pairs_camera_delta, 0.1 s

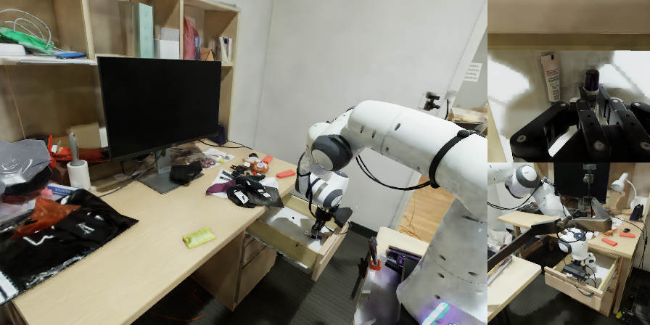R 337 344 1218, -17 87 46, -61 27 -75, 19. Camera 590, 10 -90 -42

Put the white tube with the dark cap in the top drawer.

position x=+0 y=-1 z=-2 grip=-19
